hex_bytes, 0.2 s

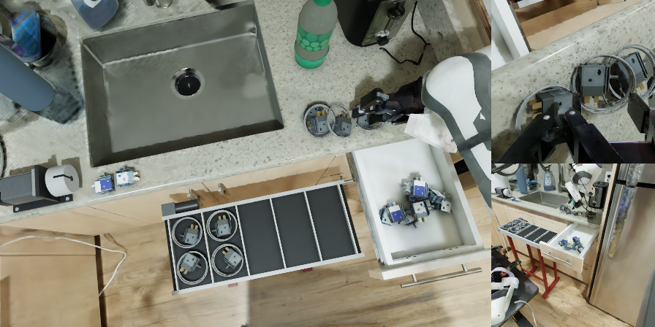R 232 770 312, -55 83 5, -82 -56 12, 52. Camera 850, -6 97 26, 100 6 0

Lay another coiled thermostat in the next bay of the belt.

8018008C88138028056AA
